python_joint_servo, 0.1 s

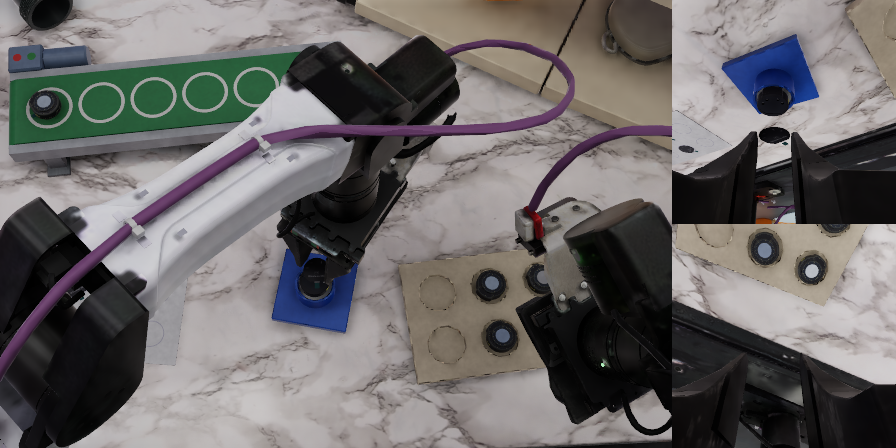R joints 32 64 49 -56 1 1, 172 -197 117, 28 17 -95, 52 -86 0, 43. L joints -44 126 109 -73 1 -13, 277 29 83, -1 0 -100, -52 -85 1, 23. Camera 23 18 853, 35 0 -94, 3 -100 1
right.servo_j([0.552, 1.110, 0.859, -0.980, 0.013, 0.010])
right.gripper.move(0.043)
left.servo_j([-0.762, 2.193, 1.905, -1.281, 0.017, -0.218])
left.gripper.move(0.023)

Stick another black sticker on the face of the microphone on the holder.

right.gripper.move(0.044)
left.servo_j([-0.755, 2.196, 1.878, -1.251, 0.017, -0.221])
left.gripper.move(0.013)
